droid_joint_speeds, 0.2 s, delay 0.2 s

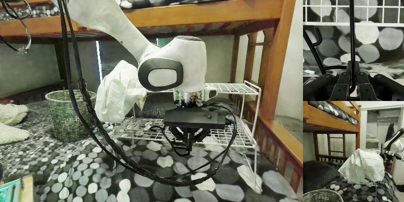R joints 3 16 -18 -122 23 142 -75, 585 -136 220, 14 11 -98, 67 -74 2, 8. Camera 213 -501 538, 51 81 -29, 84 -54 -4

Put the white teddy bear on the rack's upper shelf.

[-0.01, 0.00, 0.01, 0.00, -0.01, 0.01, 0.01, 0.59]
